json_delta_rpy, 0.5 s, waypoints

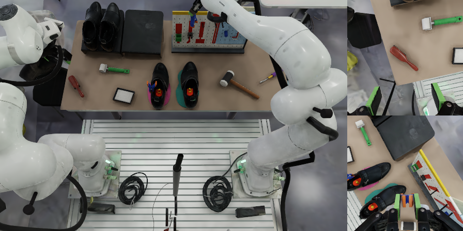R 540 -74 390, 22 33 -92, 87 -50 3, 20. L 382 506 261, 17 -3 -98, -17 -98 0, 81. Camera -262 12 1175, 39 0 -92, 0 -100 0

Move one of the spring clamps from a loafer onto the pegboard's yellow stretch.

{"right": {"position": {"x": 91.9, "y": 7.6, "z": 6.0}, "rotation": {"roll": 5.8, "pitch": -1.0, "yaw": 24.8}, "grip": 0.00}, "left": {"position": {"x": 0.1, "y": 0.1, "z": 0.1}, "rotation": {"roll": 0.0, "pitch": 0.0, "yaw": 0.1}}}
